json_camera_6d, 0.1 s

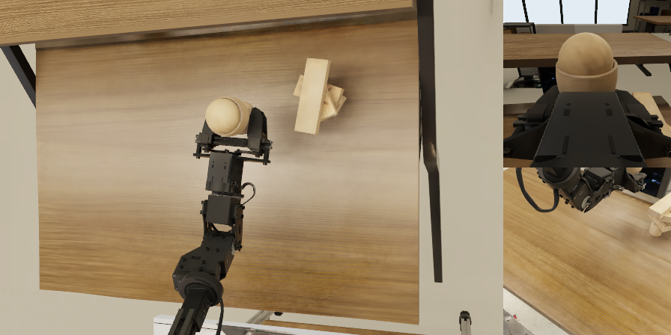R -19 -64 718, 12 -99 6, 94 9 -33, 43. Camera 807, -33 3 -94
{"arm": {"position": [-0.019, -0.064, 0.718], "rotation": [-0.325, -0.096, -0.941, 0.938, 0.091, -0.334], "gripper": 0.043}}

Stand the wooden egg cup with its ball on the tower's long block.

{"arm": {"position": [0.013, -0.079, 0.709], "rotation": [-0.312, -0.100, -0.945, 0.936, 0.140, -0.324], "gripper": 0.036}}
